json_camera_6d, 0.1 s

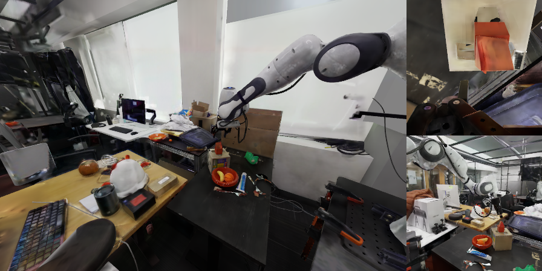R 114 10 900, -7 79 61, -98 5 -17, 76. Camera 616, 1 -93 -37
{"arm": {"position": [0.114, 0.010, 0.900], "rotation": [0.165, 0.614, -0.772, -0.984, 0.047, -0.173], "gripper": 0.076}}

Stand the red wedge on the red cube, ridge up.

{"arm": {"position": [0.118, 0.008, 0.893], "rotation": [0.170, 0.604, -0.779, -0.984, 0.060, -0.169], "gripper": 0.075}}
